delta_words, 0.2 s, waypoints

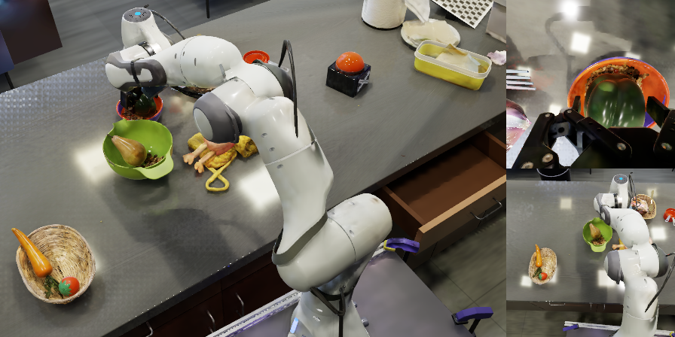R -328 1063 1258, -11 98 15, -64 5 -76, 88. Camera 1118, 0 73 68, 100 0 0

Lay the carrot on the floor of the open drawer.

R left 1 up 44 near 3 tipaway 0
